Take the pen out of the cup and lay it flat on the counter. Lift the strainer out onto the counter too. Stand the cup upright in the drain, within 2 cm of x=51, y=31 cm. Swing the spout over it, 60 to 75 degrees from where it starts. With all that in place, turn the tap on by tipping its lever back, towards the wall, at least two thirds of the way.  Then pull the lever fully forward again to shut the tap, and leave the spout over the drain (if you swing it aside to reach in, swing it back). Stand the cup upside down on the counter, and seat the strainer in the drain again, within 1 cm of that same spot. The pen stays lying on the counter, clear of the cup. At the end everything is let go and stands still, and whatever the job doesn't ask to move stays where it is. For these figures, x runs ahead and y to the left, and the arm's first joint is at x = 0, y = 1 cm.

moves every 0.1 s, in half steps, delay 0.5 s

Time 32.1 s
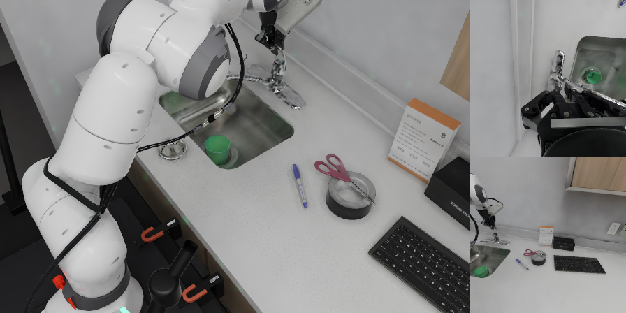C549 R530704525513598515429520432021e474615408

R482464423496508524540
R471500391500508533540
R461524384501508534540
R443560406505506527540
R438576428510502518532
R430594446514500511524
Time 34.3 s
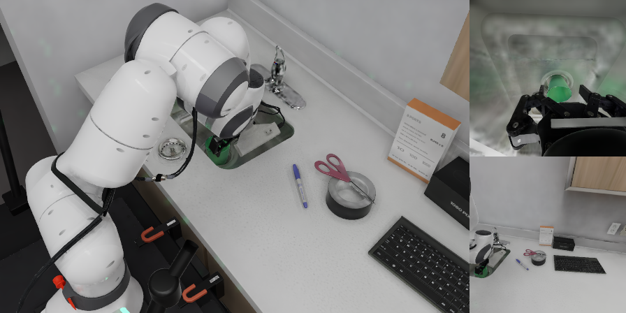C549 R493772494481596520422497437087e482623408

hold
hold
hold
hold
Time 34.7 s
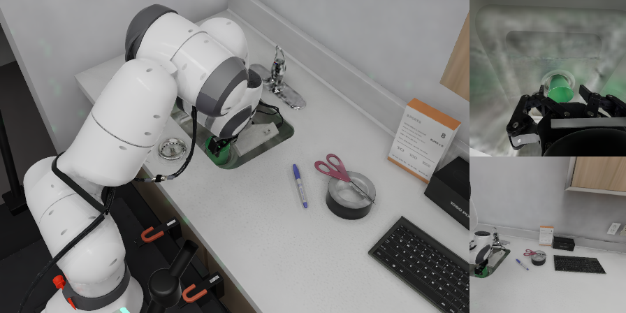C549 R494772494481596520422498437087e482625411

hold
R493512507
R485524513
R478534520
R479534522503500500500
R482528525507500504500
R482526527512502508500
R484524529513500512500
R482520527512500511500
R489508517507500507460
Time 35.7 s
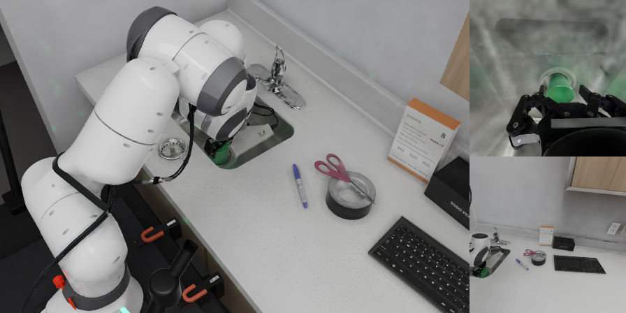C549 R489777497481596520422498437087e483629413

R495498509504500501460
R501496501500500500460
R500500497500500500464
R501500499500500500466
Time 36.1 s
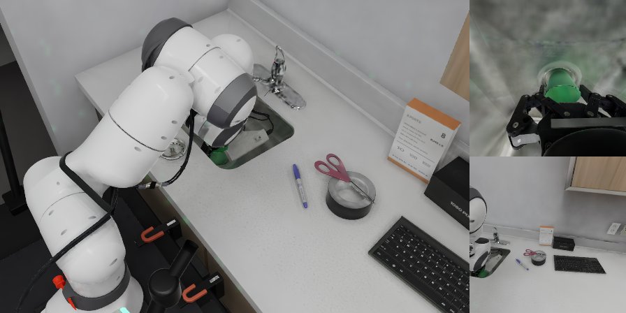C549 R486782502475593528422498438087e487635414

R500500500500500500466
R500500500500500500466
R504482496499500499490
R505462491494500497490
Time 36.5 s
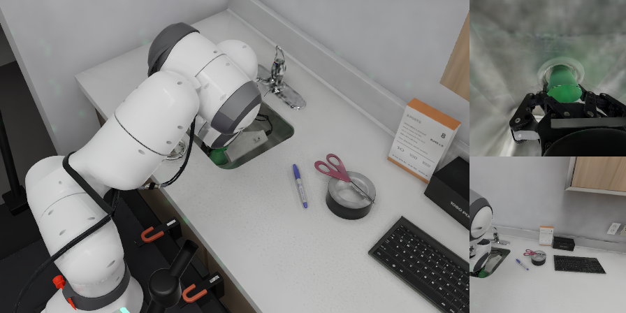C549 R485782503475592529422498438073e489637413

R522450474491500495490
R534452464490500493490
R548456449491500495490
R554450446493500496490
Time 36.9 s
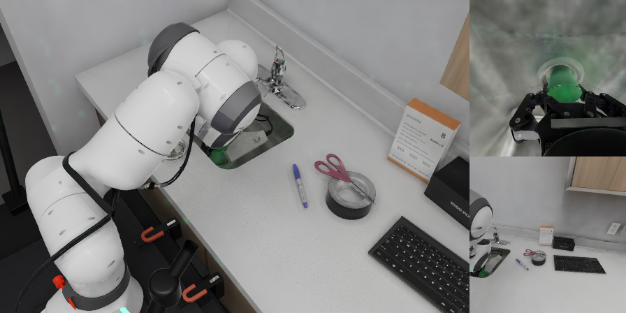C549 R485781503475592529422499438073e488634413

R547416450
R533392457501500501490
R513372466
R505372472
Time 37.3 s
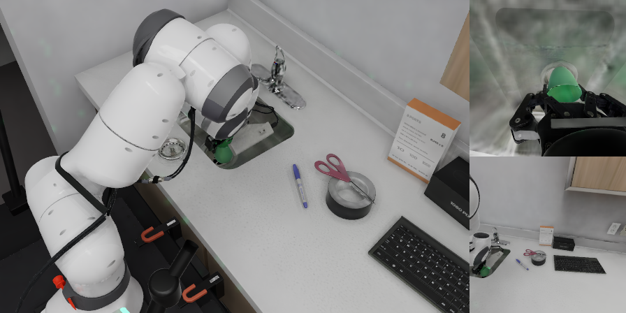C549 R494770495480595523422498438073e483623406

R497380480
R498388482
R501420482
R501444487
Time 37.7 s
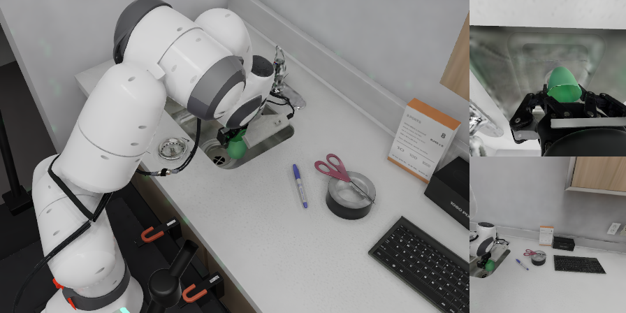C549 R501751487480595523421499438073e477612396

R498478496
R500494497
hold
hold
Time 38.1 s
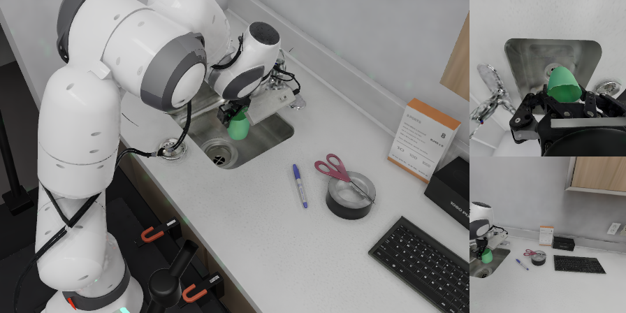C549 R501727483480595523421499438073e465600387

hold
hold
R505500489491500495490
R508502474486500489490
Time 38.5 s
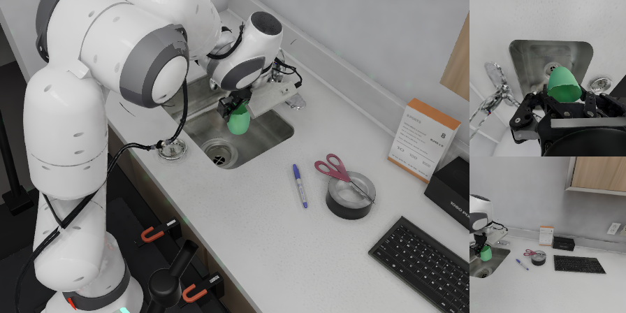C549 R501725483480595523422498438073e461598385

R514502450472502480490
R516502436464504474490
R520502426457506470490
R522502427458506469490
R525502424458504469490
R523500423458504469490
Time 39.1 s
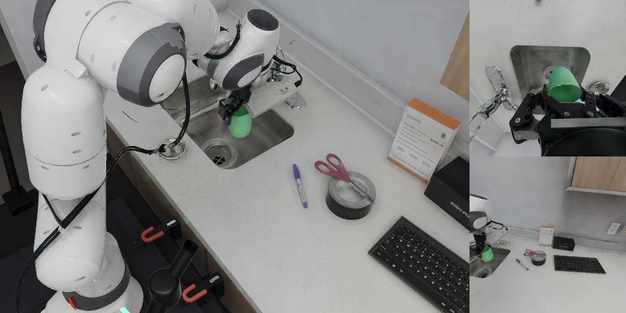C549 R502725478486598514421498438073e459597385

R522500424458504469490
R525500427458504469490
R523502429458504469490
R526500428459504467490
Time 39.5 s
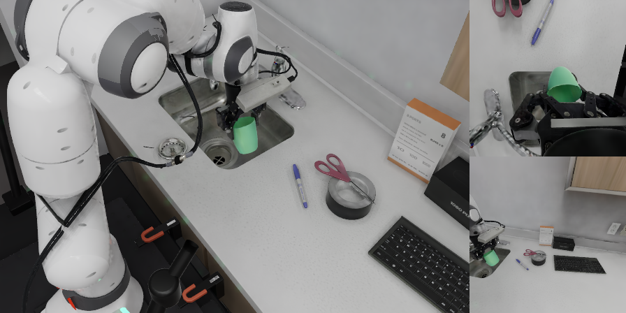C549 R506726462508598483419496441073e454596386

R522512438459504467490
R518524449459504470490
R513546477467502477490
R510554495474500481490
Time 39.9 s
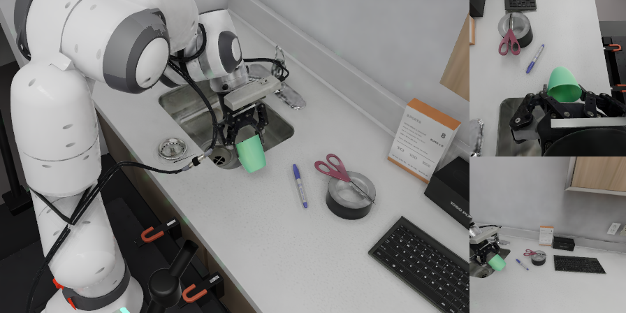C549 R510726446527584453417496445073e456598390

R507540504487500488490
R506526503496500493490
R508504500500500497514
R506498500500500497514
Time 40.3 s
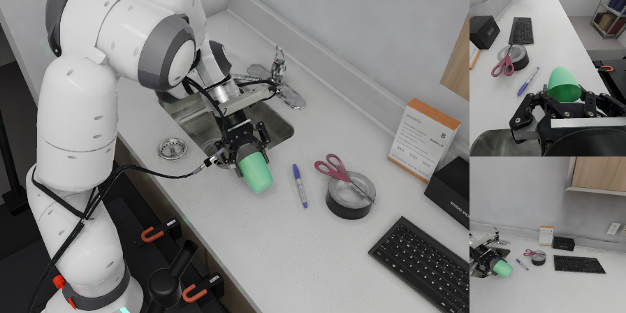C549 R513732435540561432415497447073e464604399

R501498501500500500514
R503498500501500499508
hold
hold
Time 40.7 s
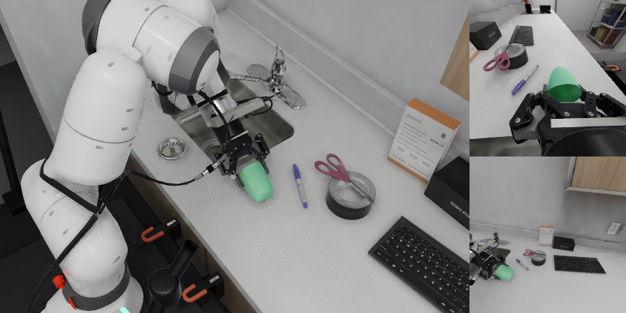C549 R513739435543555428415498448073e470612406

hold
hold
hold
hold
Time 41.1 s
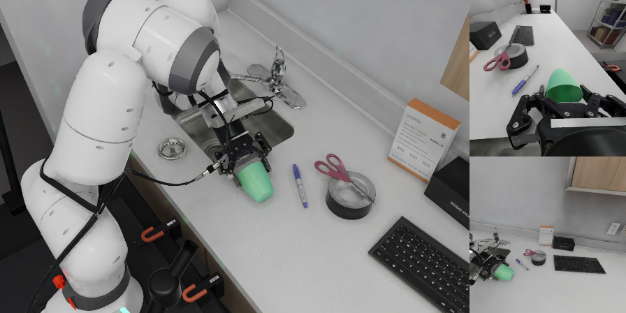C549 R513739435543555428415499448087e470612406

hold
R500494500507500504500
R500488500514500511500
R501478496529500522500
R500474494539500526500
R498478493545500528500
R494486492543500530500
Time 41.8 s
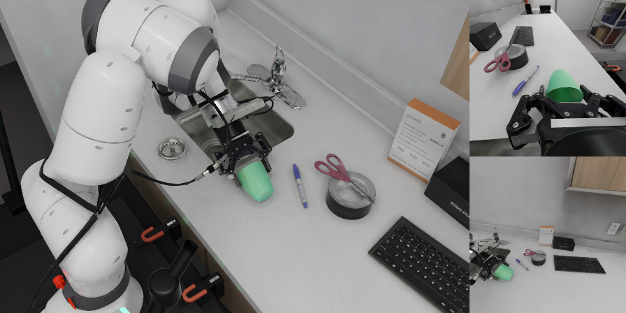C549 R514739435543556430415500447087e468609403

R494498497545500531500
R496502499545500531500
R494502500546498530500
R494502500548498531500
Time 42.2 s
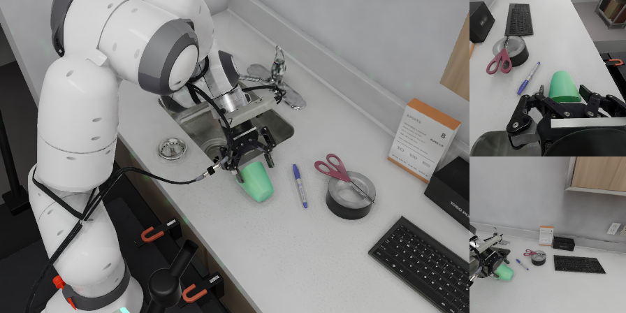C549 R514734435532579448415499447087e460600392

R494500500548500531500
R493500502546500533500
R495498506545498531500
R495498506548498531500
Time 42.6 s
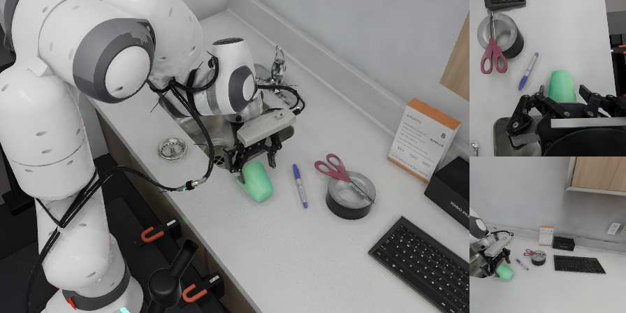C549 R514733435513597478415499447087e450593381

R496498504548498531500
R499498507549498530500
R502504507546500530500
R500508508545500528500
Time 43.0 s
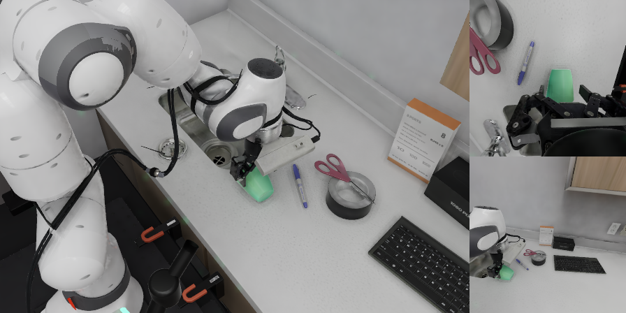C549 R514733435491599510416498446087e447592378

R502514507533498520500
R502516507523498513500
R497508509510498507500
R500500508
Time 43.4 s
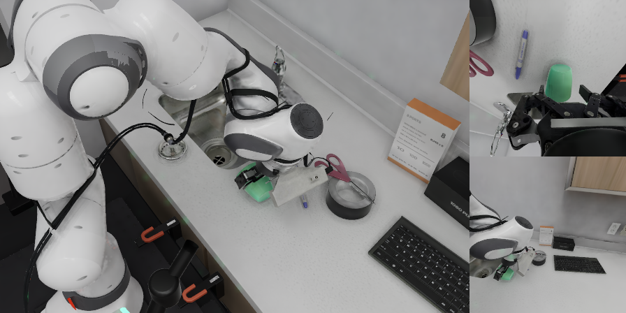C549 R513734434469583545416498446087e456594376

R502496504
R499498504
R497500503
R499498504
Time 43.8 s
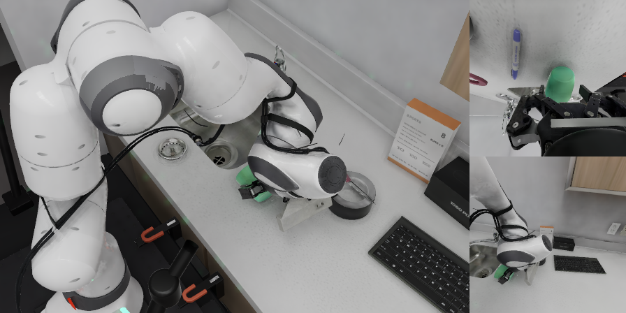C549 R513737435461574556417498445087e464597375

hold
hold
hold
hold
R499512501500506500500
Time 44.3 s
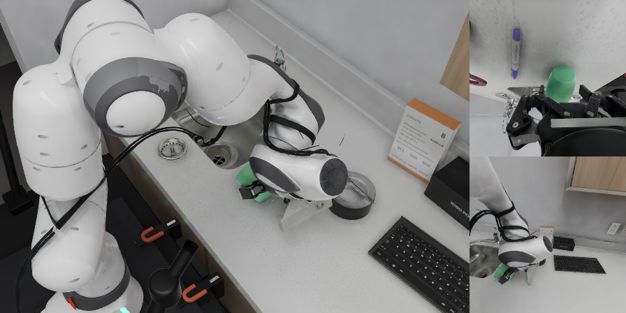C549 R513736435461573556417498445087e465597375

R497524503500512500500
R496522502500508497460
R499506501500502497460
R501494501500500500460
R500498500500500500460
R499500499500500500460
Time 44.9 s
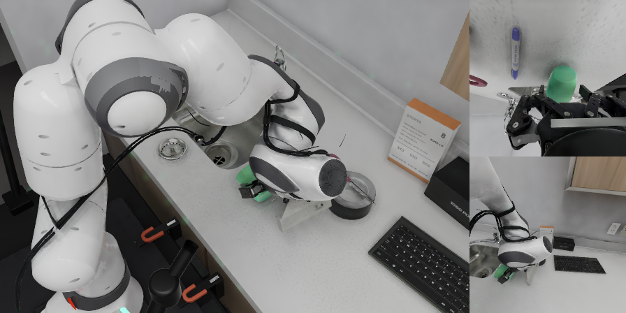C549 R513738436463573558414498449087e465597375

R501500499499500499460
R500490497491500495460
R500480497483500489490
R497468500468498481490
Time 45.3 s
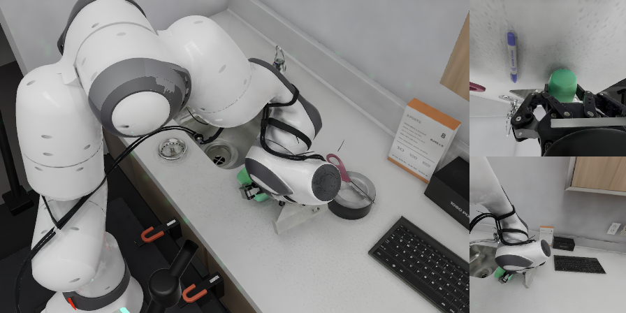C549 R512739436464573558414498449067e465597375

R497466500458500477490
R496480499453500475490
R497492497452500472490
R501502493452500472490
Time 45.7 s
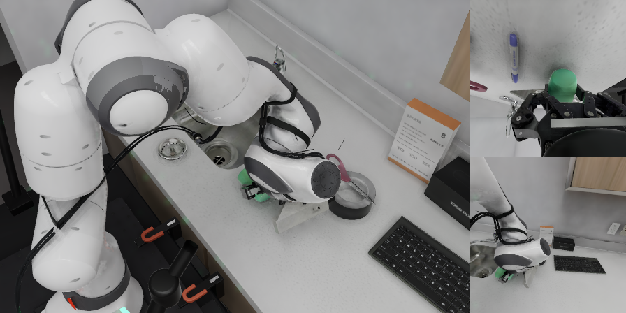C549 R513738435467578554414499449067e461596375

R503500494452500472490
R503500494450500472490
R506498497451500470490
R506498497450500469490
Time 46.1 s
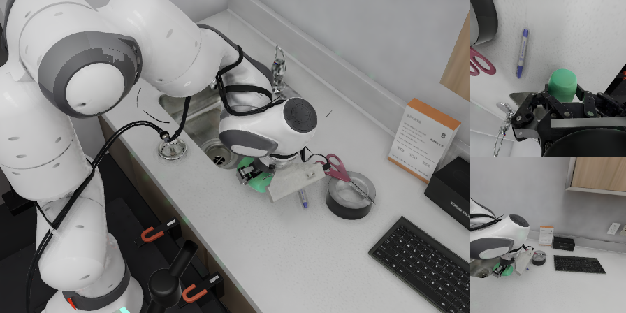C549 R513733436483595526414499449067e448592377

R508498497450500469490
R507498501452500469490
R507498504454500470490
R506496503454500470490
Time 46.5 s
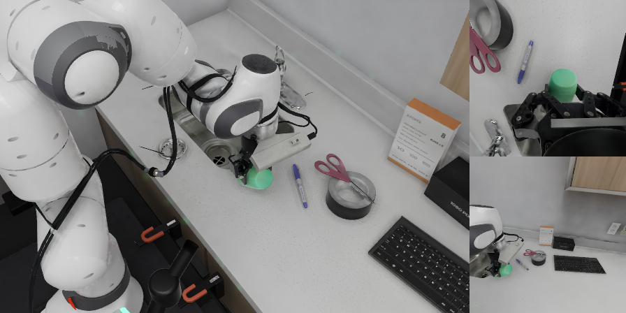C549 R512733435503600492414499448067e446592379

R504496504452500472490
R506496503455500472490
R504496504460500473490
R506496503470498480490
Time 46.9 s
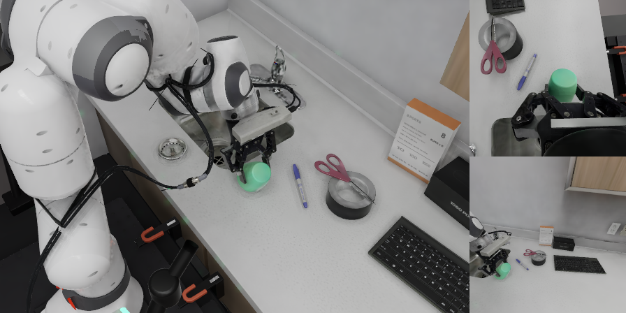C549 R513732434524588458415499448067e453596386

R506496503477500487490
R504496501490500493490
hold
hold
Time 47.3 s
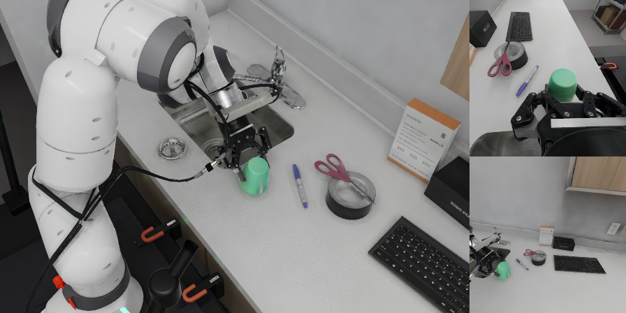C549 R513732434540563433415499448067e463603397

hold
hold
hold
R501516499
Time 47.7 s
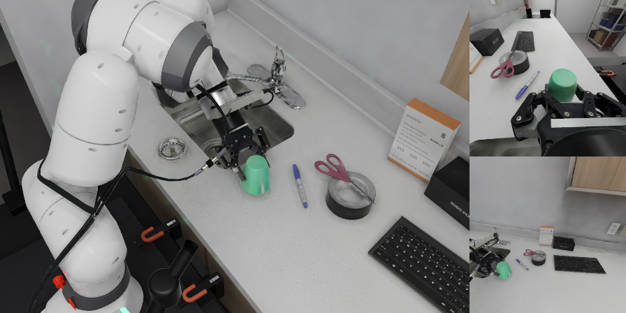C549 R513732435544554428415499447067e467608404

R501532499
R500538500
R502530504
R502510504500500500520
R501502501500500500520
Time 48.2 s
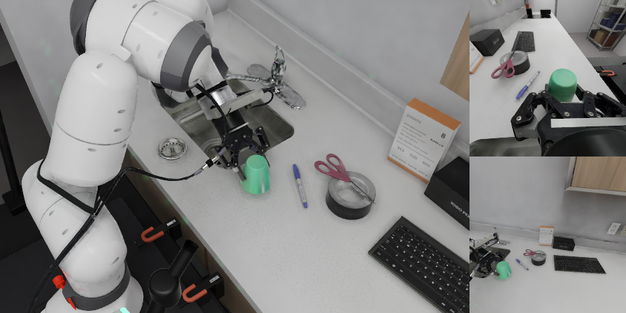C549 R513733435544554428415499447067e468609405

R501498501500500500520
R500498503500500500514
R499500501500500500505
hold
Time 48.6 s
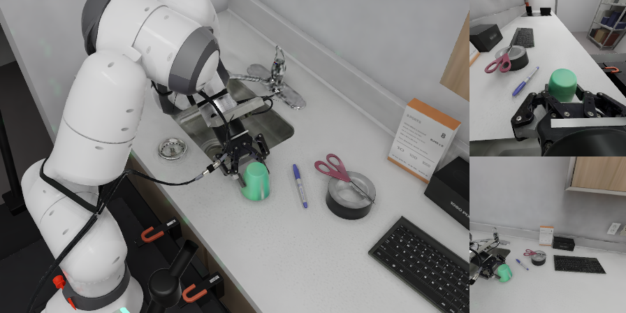C549 R513738435544554428415499447067e470611406

hold
hold
hold
R500476500494502497500
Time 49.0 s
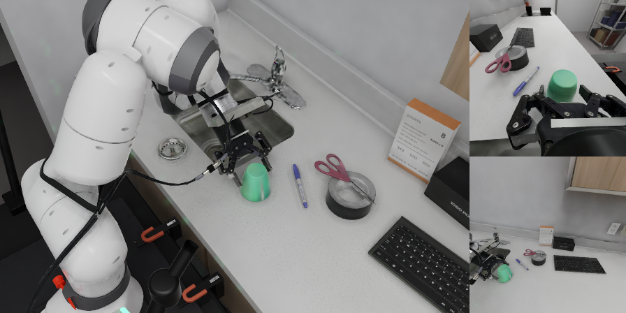C549 R514738435544554428415499447087e470611406

R500450500490500493500
R490410507488500492460
R479388511490498493460
R457420523513498512460
R437468534535498527460
R436496530546498533460
R439500527543496530469
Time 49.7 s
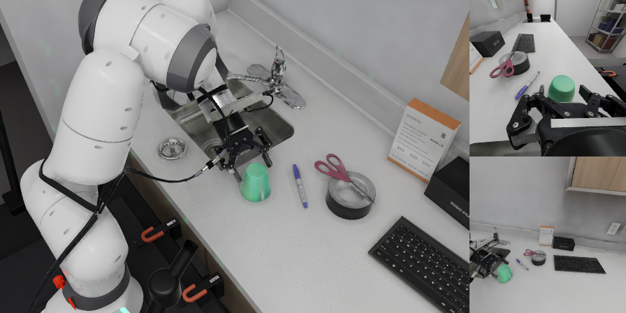C549 R513725436546547425415499447079e464607403

R436504530543496530478
R437502529543496530487
R437500532545496531500
R436502530542496531500
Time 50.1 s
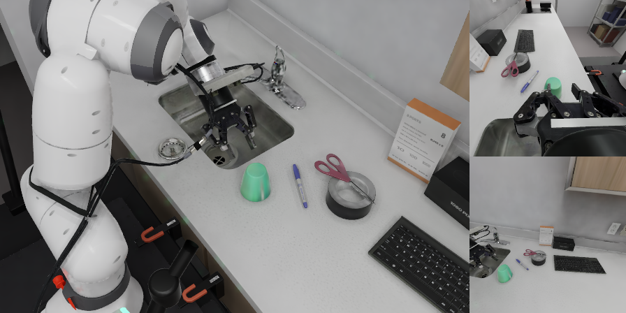C549 R502717442539567437416497446047e453599395

R434504532542496531500
R435504535543496530500
R429510538545498531500
R423518538543498533500
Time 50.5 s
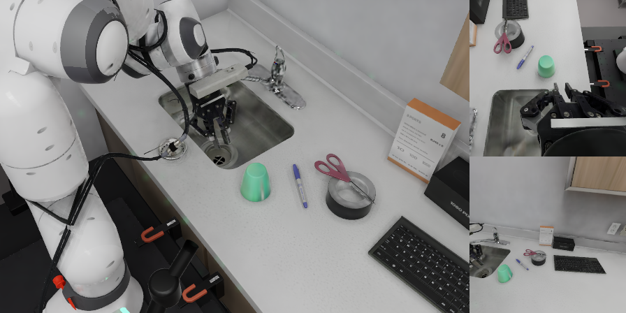C549 R489718450522591464418497442025e437592382

R418538544541498530500
R416552545536498526500
R432550537525498518500
R457538528516500512500
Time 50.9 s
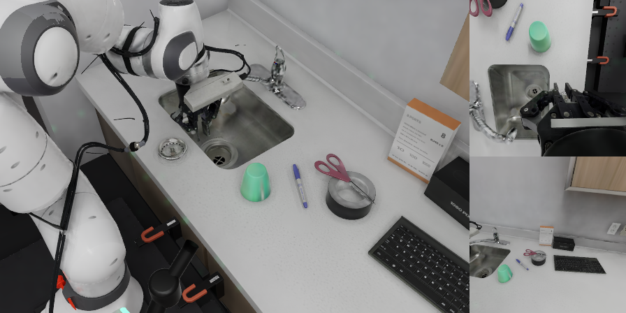C549 R475718458501600495420498440025e428590374

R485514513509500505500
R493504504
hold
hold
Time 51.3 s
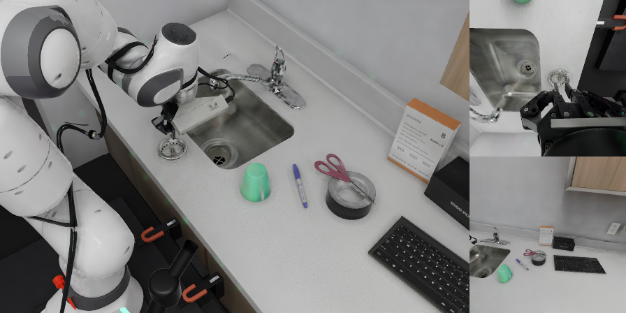C549 R458728467482596520421498439025e429590374

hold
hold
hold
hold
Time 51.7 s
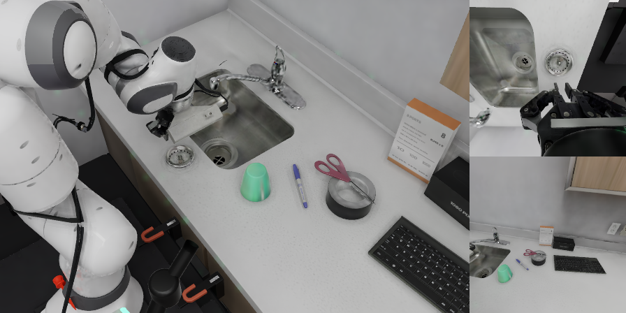C549 R457729469480595523421498439025e432591377

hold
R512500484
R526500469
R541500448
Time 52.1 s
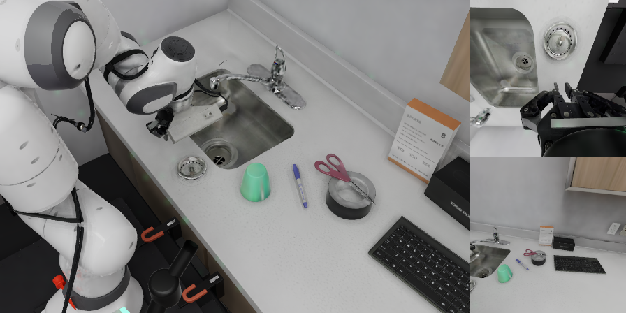C549 R456729468480595523421499439025e431591376

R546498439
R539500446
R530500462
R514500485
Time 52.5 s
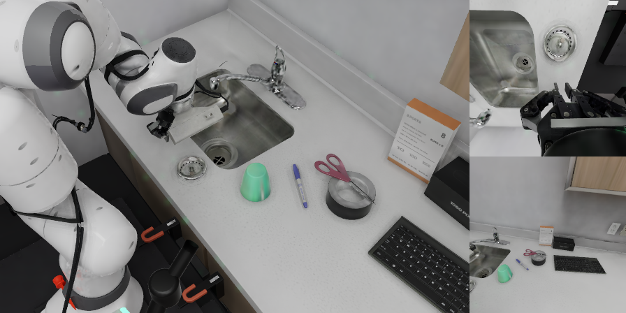C549 R459729465480595523421499439025e431590375

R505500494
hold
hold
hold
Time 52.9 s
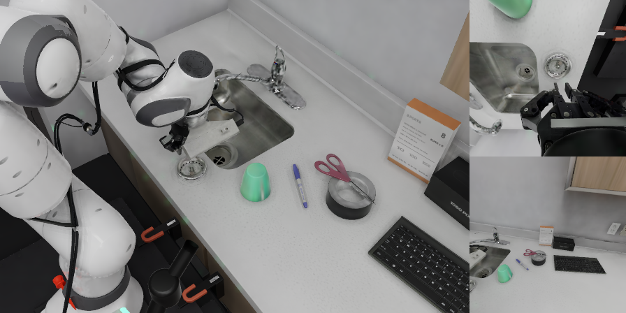C549 R467729455480595523421499439025e429590370

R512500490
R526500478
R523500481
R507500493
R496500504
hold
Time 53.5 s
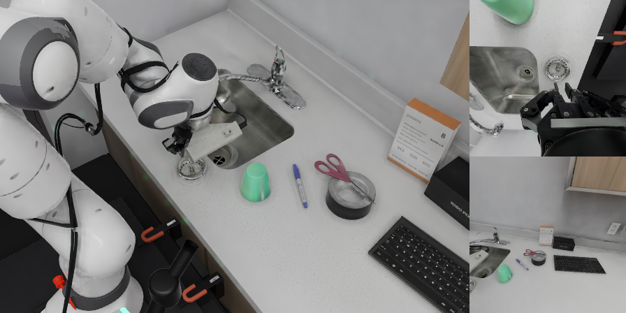C549 R468729454480595523421499439025e429590369

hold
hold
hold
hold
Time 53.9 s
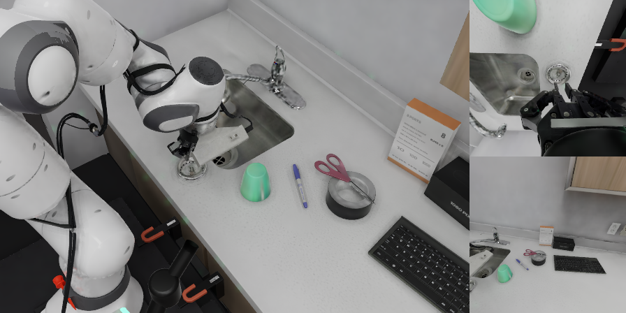C549 R471729451480595523421498438025e429590369

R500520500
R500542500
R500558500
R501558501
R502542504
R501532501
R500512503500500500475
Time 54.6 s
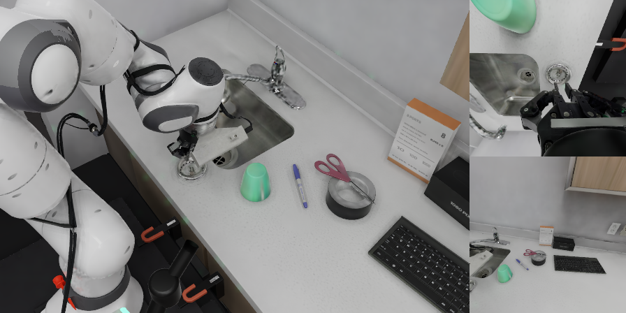C549 R471733451480595523421498439025e432590372

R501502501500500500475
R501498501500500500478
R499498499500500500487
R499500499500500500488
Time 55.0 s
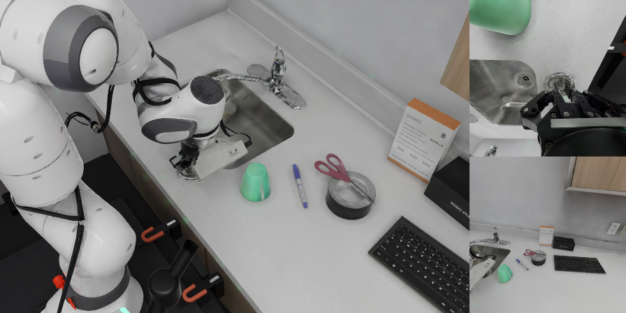C549 R471743451480595523421498439025e439592381

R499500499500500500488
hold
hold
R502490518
